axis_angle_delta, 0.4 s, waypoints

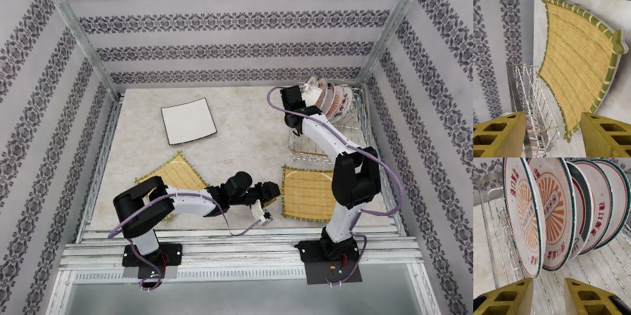R 470 -268 183, 64 -49 -59, -56 -82 7, 23. L 169 -128 104, 15 -90 -40, -10 39 -91, 41. Camera -160 5 952, 49 0 -87, -2 -100 -1

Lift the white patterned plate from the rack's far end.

right position: 1.4 -0.6 0.1; rotation: -0.85 -0.49 -0.21 2.3
left position: 0.0 -0.1 0.1; rotation: -0.38 0.02 -0.92 0.5; gripper: 4.2
